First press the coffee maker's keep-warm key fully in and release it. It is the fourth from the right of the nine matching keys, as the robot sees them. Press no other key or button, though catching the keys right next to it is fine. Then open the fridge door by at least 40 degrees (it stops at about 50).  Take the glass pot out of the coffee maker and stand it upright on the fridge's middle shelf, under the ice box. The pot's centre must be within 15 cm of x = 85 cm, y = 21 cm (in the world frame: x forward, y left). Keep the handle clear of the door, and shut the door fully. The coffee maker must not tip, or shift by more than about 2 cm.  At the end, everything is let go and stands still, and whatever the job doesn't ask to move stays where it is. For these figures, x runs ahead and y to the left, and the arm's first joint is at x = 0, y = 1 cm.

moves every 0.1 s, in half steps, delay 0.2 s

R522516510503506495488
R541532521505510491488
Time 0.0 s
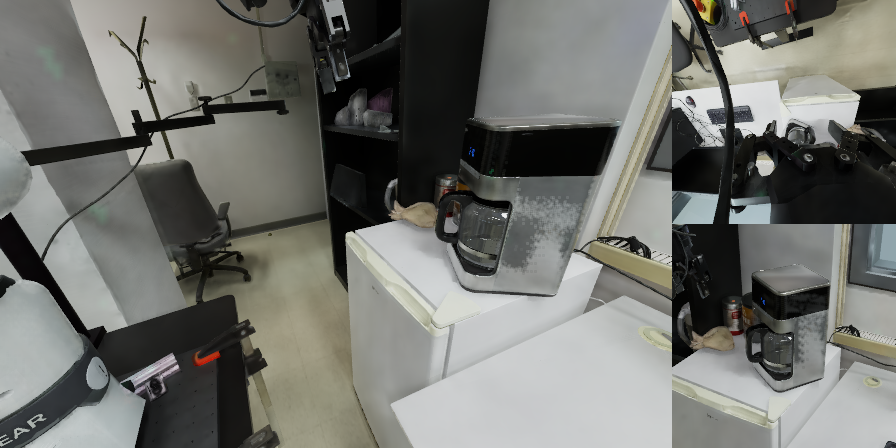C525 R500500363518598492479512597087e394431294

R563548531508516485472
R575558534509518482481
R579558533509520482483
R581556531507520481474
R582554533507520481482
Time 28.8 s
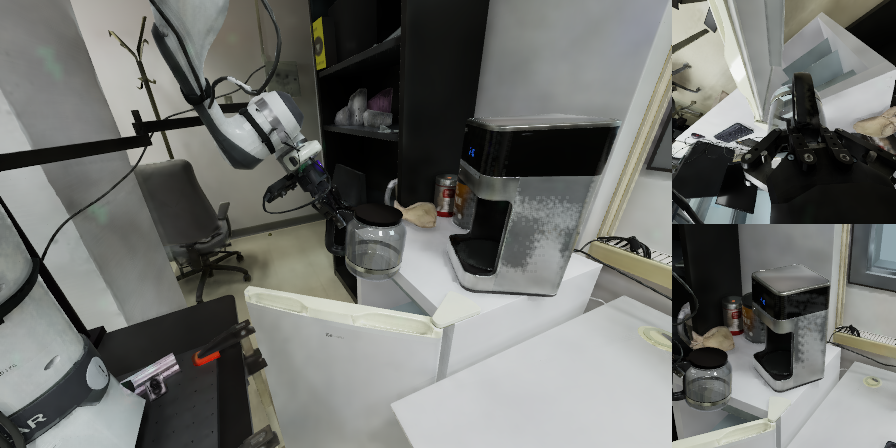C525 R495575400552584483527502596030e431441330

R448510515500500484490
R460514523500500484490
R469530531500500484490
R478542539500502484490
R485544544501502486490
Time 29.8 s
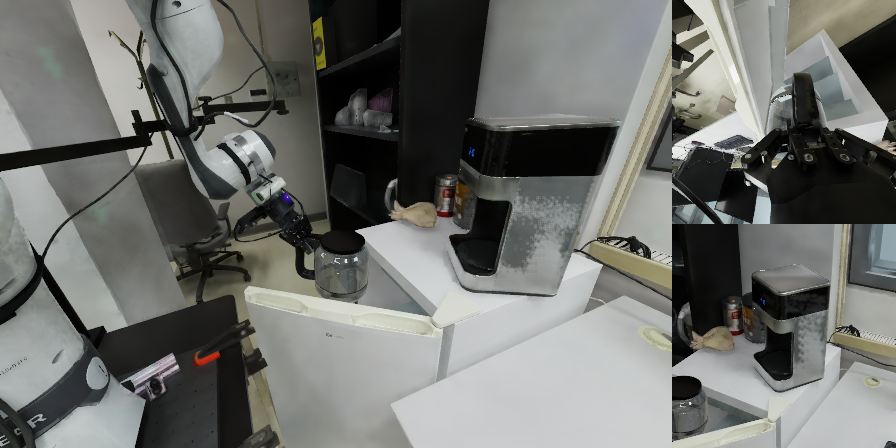C525 R477595404553583483525503597030e430449342

R519504544504502486490
R519498541504502486490
R521494540504500486490
R519492539504500486490
R518492537504500486490
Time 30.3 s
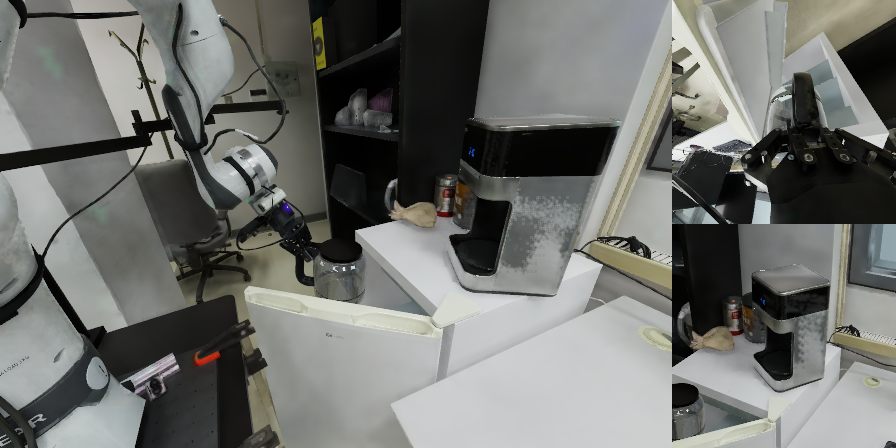C525 R476602407553583483525504597030e432454348

R517492536504502486490
R517492536504502486490
R520488533504500486490
R521482532504500486490
R522478529504500486490
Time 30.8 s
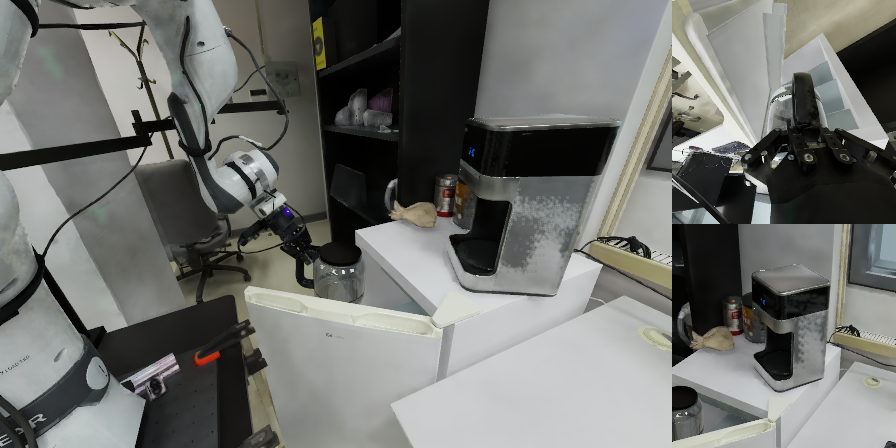C525 R475605408553583483526504597030e432456350

R522474529506502485490
R522472529506502485490
R520472527504500486490
R518474521503500487490
R515482511499500490490
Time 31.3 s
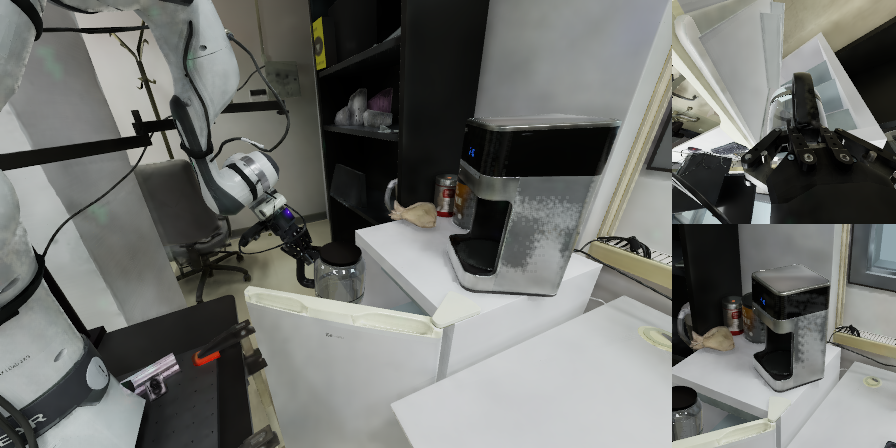C525 R476604411556582484525501597030e432457351

R510488502499502493490
R506496498
R502500496
hold
hold
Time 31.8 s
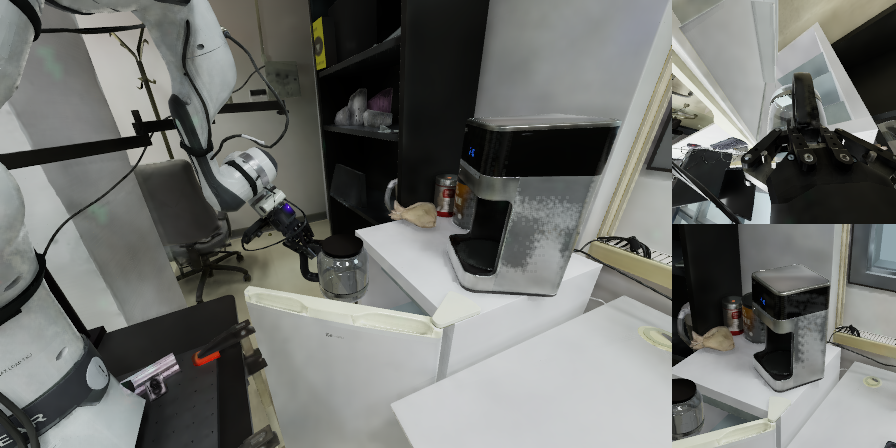C525 R478602412559579484526500596030e431458351

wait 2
R495530507
R494558515
R494558518
R499576524
R505586527
R507582528
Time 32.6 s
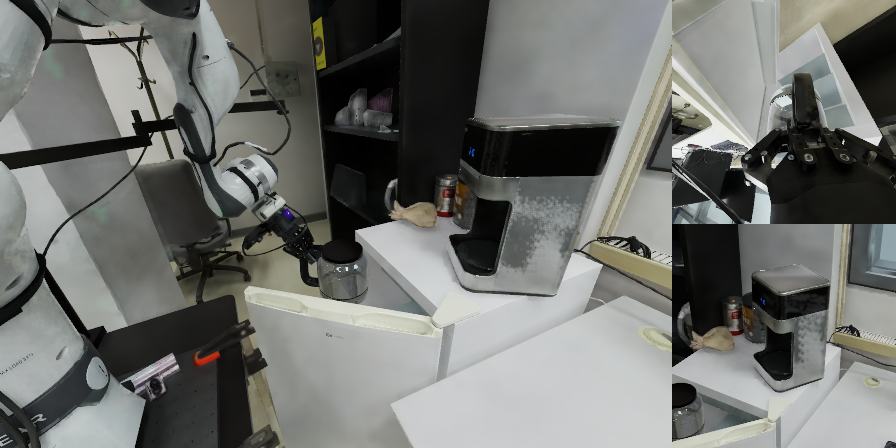C525 R477609413559579483526501596030e432462355

R513592528
R516598528
R517592527
R523596525504498505490
R528598524505498503490
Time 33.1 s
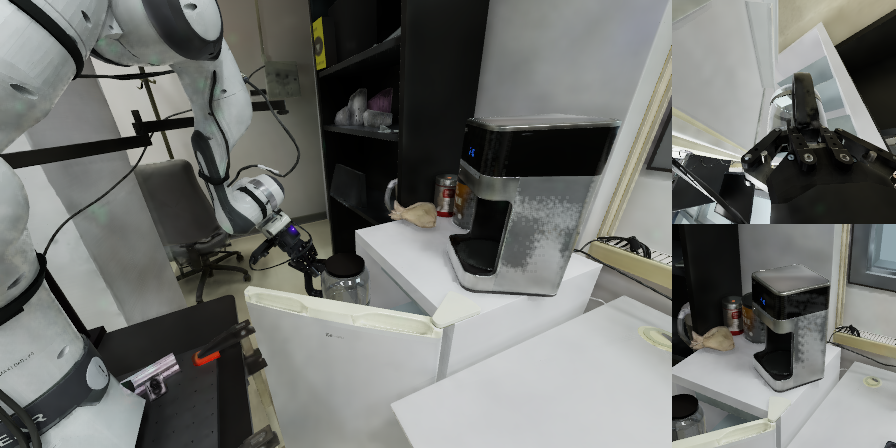C525 R480623415560578482527502596030e434474362

R526588522505498503490e506578532
R532592520505498503490e506582529
R535594520
R533586517
R538588518504498505490
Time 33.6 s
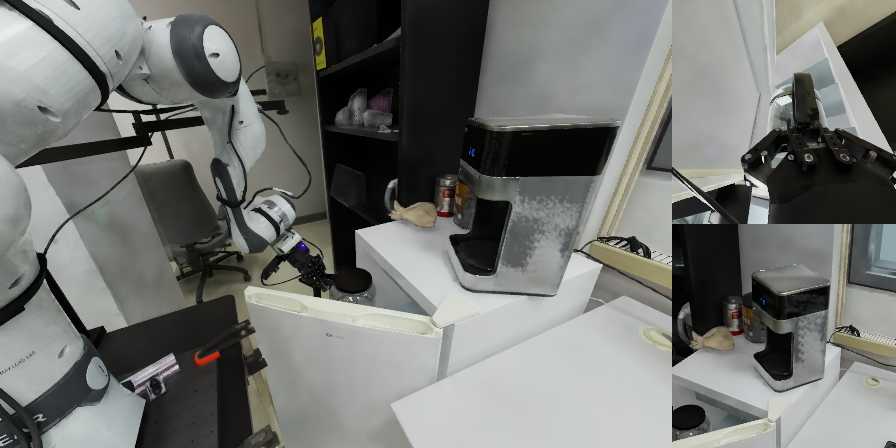C525 R486639416560578482526502596030e436488367

R543590517504496505490
R543584517504496505490
R551586517504494505490
R557588518504492507490
R554582518504492507490
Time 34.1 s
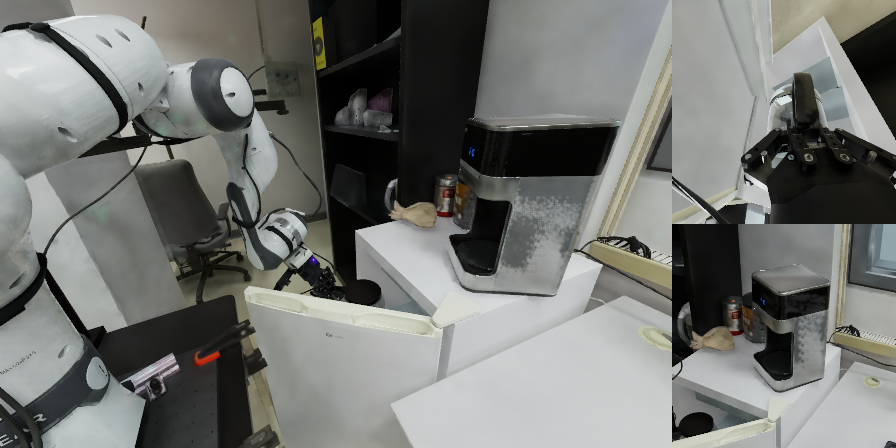C525 R494652417561577483526501597030e439501369

R562580521502488509490e532590492
R569576526502486509490
R561566527501486507490
R567558527501484507490
R576554528502480509490
